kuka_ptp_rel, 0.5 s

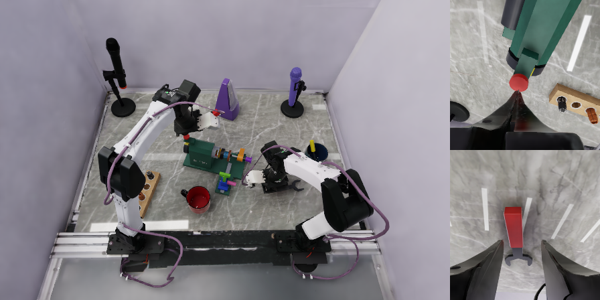R joints 25 87 47 -50 -4 -76, 222 -232 42, 0 6 -100, 98 19 1, 47. L joints -29 110 111 -76 7 58, 363 128 205, 18 -23 -96, -98 -8 -17, 0. Camera -165 17 978, 51 -4 -86, -2 -100 3

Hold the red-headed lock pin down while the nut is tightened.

R: PTP_REL {A1 0.15, A2 1.57, A3 -1.80, A4 3.44, A5 0.29, A6 0.57}
R: GRIP(46.0)
